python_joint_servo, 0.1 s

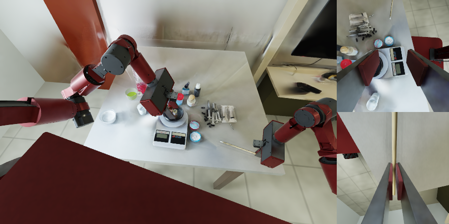R joints 147 -71 -131 -87 51 119 -44, 461 -262 48, 1 0 -100, 100 -5 1, 5. L joints -128 -80 143 -122 -52 100 6, 443 125 205, 2 -50 -87, -100 -6 1, 45. Torso joints 568. Base. Head 20 54. Camera 93 23 711, 55 19 -82, 34 -94 1
right.servo_j([2.559, -1.241, -2.280, -1.526, 0.889, 2.084, -0.760])
right.gripper.move(0.005)
left.servo_j([-2.226, -1.400, 2.489, -2.133, -0.910, 1.745, 0.111])
left.gripper.move(0.045)
torso.move(0.568)
base.move(0.000, 0.000, 0.000)
head.move(0.341, 0.949)

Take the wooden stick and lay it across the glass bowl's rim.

right.servo_j([2.563, -1.272, -2.264, -1.532, 0.855, 2.108, -0.762])
right.gripper.move(0.000)
left.gripper.move(0.044)
base.move(0.000, 0.000, 0.001)
